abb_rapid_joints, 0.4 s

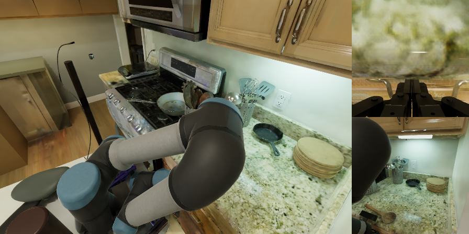R joints -231 -32 157 -237 -65 -47, 381 -96 -85, 54 0 -84, 0 -100 0, 1. Camera 72 -381 664, 47 65 -59, 81 -59 0
MoveAbsJ [-231.5,-32.1,156.9,-236.8,-64.8,-46.6], vmax, fine, tool0;
g_MoveTo 1.0;

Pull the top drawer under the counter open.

MoveAbsJ [-230.3,-38.7,158.1,-227.0,-70.1,-47.2], vmax, fine, tool0;
g_MoveTo 0.0;
